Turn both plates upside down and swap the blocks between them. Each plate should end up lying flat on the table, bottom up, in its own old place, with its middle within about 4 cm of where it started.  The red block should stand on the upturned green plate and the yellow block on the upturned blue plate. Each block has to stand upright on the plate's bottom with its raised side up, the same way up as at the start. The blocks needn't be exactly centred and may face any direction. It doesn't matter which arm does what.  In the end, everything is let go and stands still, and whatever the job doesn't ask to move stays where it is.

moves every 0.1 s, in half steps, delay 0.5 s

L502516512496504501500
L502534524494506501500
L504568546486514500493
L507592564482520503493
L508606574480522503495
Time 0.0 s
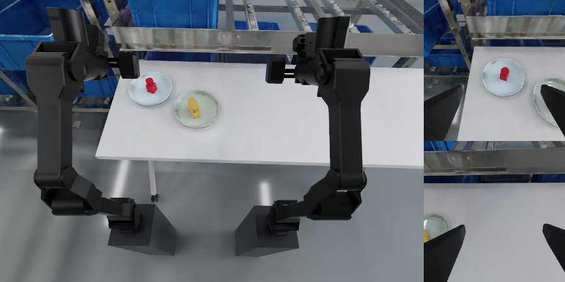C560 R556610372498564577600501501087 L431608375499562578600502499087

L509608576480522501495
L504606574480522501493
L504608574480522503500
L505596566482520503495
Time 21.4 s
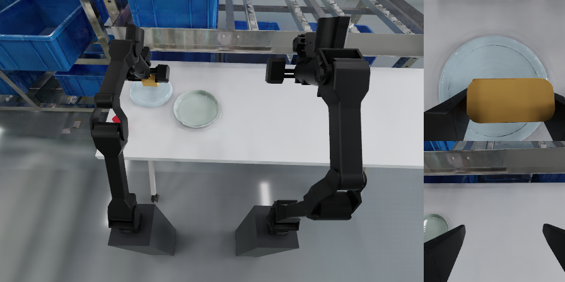C560 R556611372498564577600501501086 L439664416504590543600499492057

L498506500
L500514500
L500524498
L500526500
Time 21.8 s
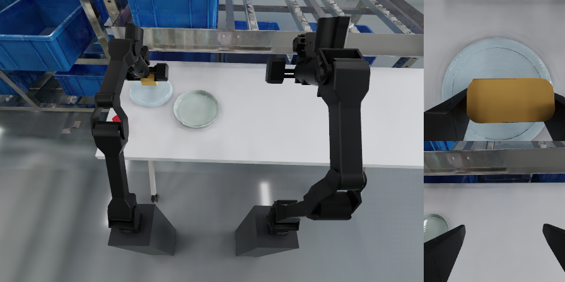C560 R556611372498564577600501501086 L438664416503590543600499495057

L500518500
L500510500
L500504500502500500531
L500502500502500500531
L500502500500500500523
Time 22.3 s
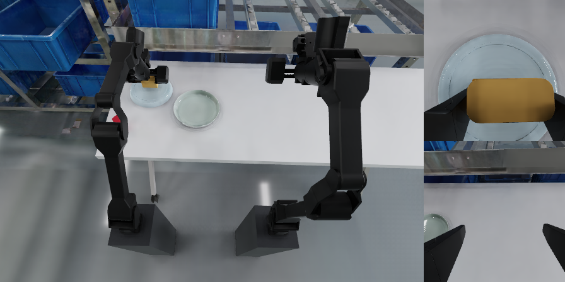C560 R556611372499564577600501501086 L438668416503590543600499495057

hold
hold
hold
hold
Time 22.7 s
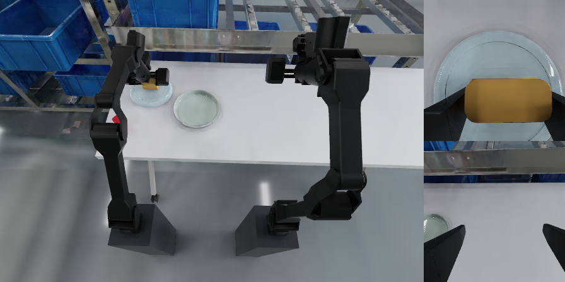C560 R556611372499564577600501501086 L438670416503590543600499495074

L500486488
L498470478
L505444448497494496500
L514424425497488492500
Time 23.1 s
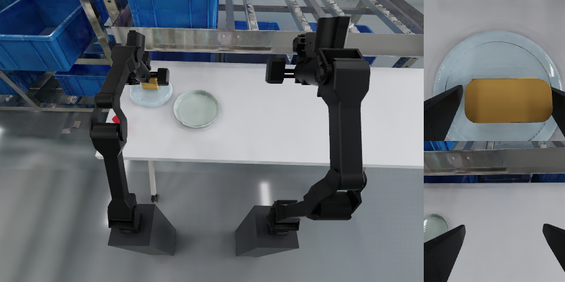C560 R556611372499564577600501501086 L438670416503590544600499495086

L545454407492464479483
L571492405488444466483
L587522404483434458481
L588526408485434458493
L590524410487432458477
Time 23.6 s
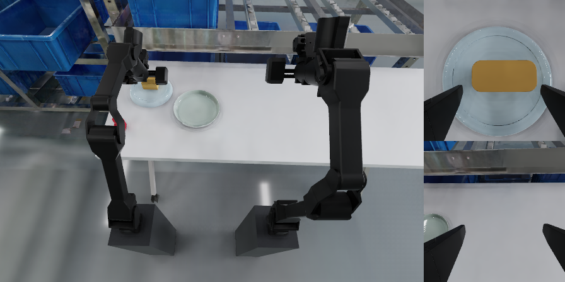C560 R556611372499564577600501501086 L438662409503590543600498497086

L590526410485432458495
L579522418485440462480
L571520427486446466500
L547512452492462477489
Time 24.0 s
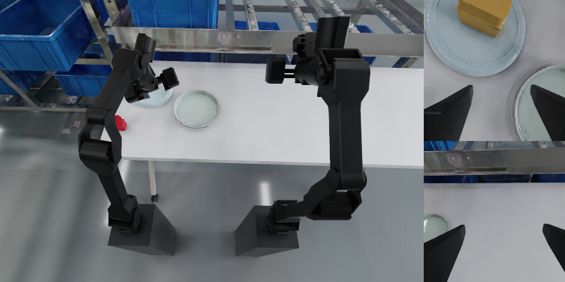C560 R556611372499564577600501501086 L454660388508593536588477541044

L531508468496476487505
L512504488499490494500
L504502497500498498506
hold
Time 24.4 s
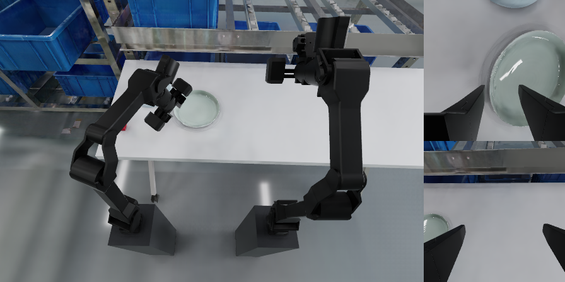C560 R556611372499564577600501501086 L470664372516593533554464576020

hold
hold
hold
L502512502
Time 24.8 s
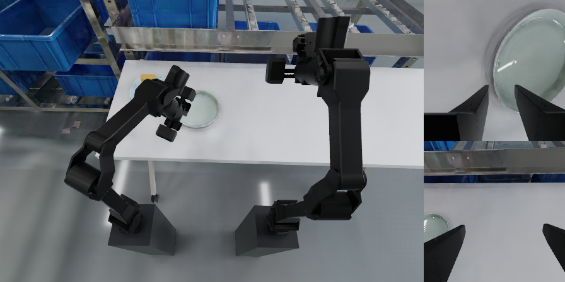C560 R556611372499564577600501501086 L474665368518593533543462582023

L502524502
L505538503
L505544507
L506540511
L506534509
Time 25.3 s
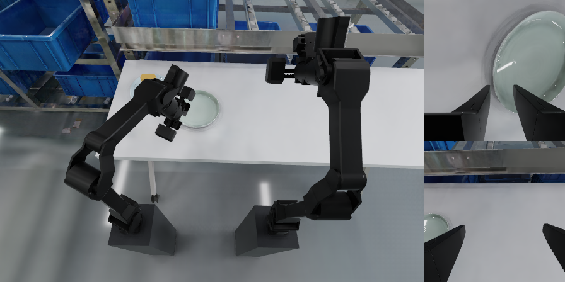C560 R556611372499564577600501501086 L474665368518593534543462582025

L505522507
L505516505
L500508502498500500475
L500502500500500500475
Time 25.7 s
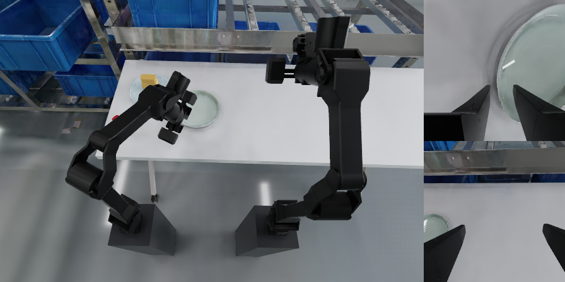C560 R556611372499564577600501501086 L475672369518592534543462582025

L500500500500500500489
hold
hold
hold
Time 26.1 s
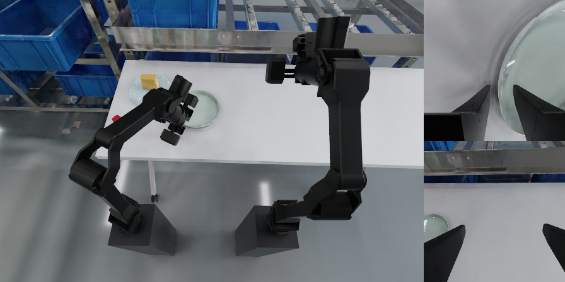C560 R556611372499564577600501501086 L476676370518593533544462582018

L500478500507512503497
L502456502513524506497
L503438506524538510497
L503434508528546511497
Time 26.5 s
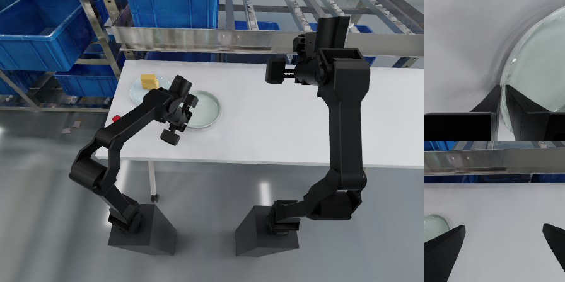C560 R556611372499564577600501501086 L476677370518593533543462582004

L504426510536554518497
L508418511540560522497
L509412517547564527497
L512410520552568532497
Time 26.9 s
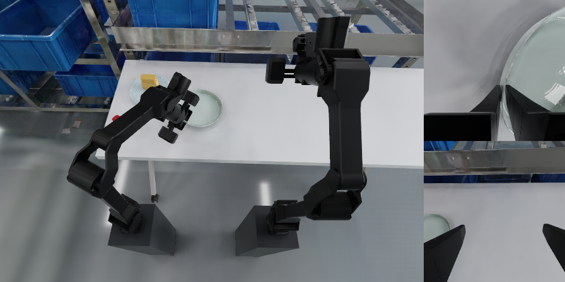C560 R556611372499564577600501501086 L476671371519591536553459574004

L512414524557568539497
L515414526560568543497
L515424530565566548497
L518434532568562551497
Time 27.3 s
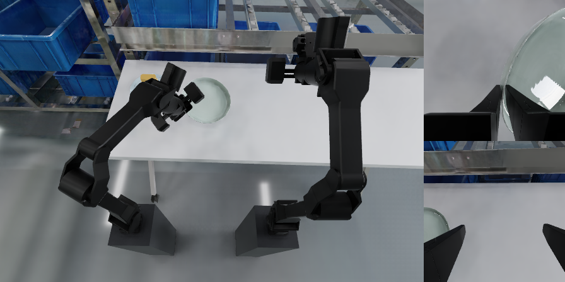C560 R556611372499564577600501501086 L478654373527582551584454530004

L518450535571556557497
L520462537571554559497
L521478539571546561497
L521488539573540563497
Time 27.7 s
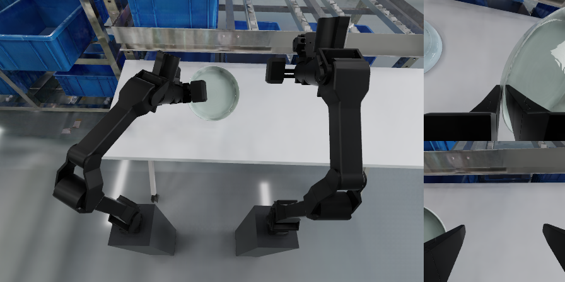C560 R556611372499564577600501501086 L481640378534569564594475477004

L521498539569534561497
L519500539569528559497
L519502537562520556497
L520502535560516553497
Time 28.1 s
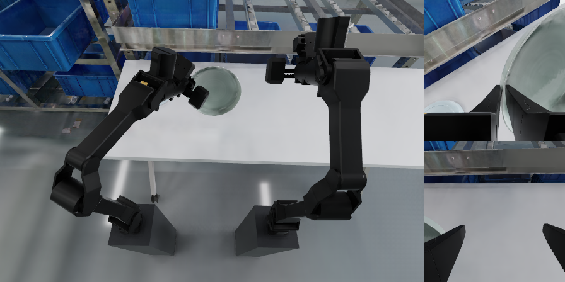C560 R556611372499564577600501501086 L485631385541549577575530441004

L518502532552510546497
L515502530548508543497
L512500524536504532497
L511502518529502528497
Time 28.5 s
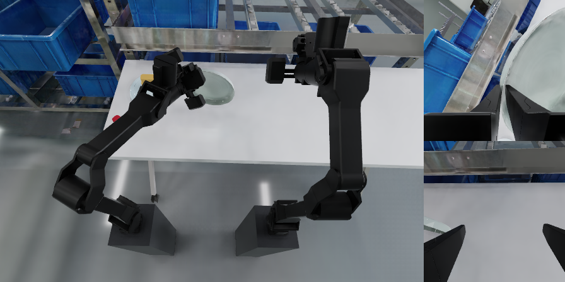C560 R556611372499564577600501501086 L489631394545525585532585458004

L506502509516502513497
L503500504505502505497
hold
hold
